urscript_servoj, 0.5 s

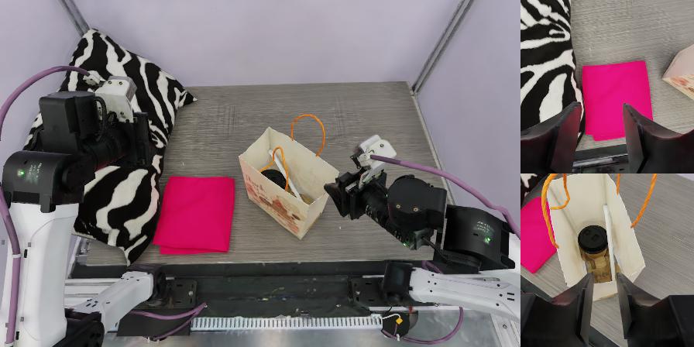R joints 65 41 59 -40 31 12, 168 -126 325, 79 52 -33, 55 -83 0, 25. L joints -7 60 89 -66 1 1, 248 274 356, 78 -12 -61, -14 -99 1, 44. Camera -110 15 856, 50 2 -87, -1 -100 -3
servoj([1.1426, 0.7227, 1.0378, -0.6997, 0.5356, 0.2104]) # right
rq_move(181) # right
servoj([-0.1193, 1.0511, 1.5482, -1.1440, 0.0196, 0.0092]) # left
rq_move(127) # left

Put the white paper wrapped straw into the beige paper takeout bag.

servoj([1.1436, 0.7318, 1.0410, -0.7115, 0.5360, 0.2133]) # right
rq_move(178) # right
rq_move(126) # left
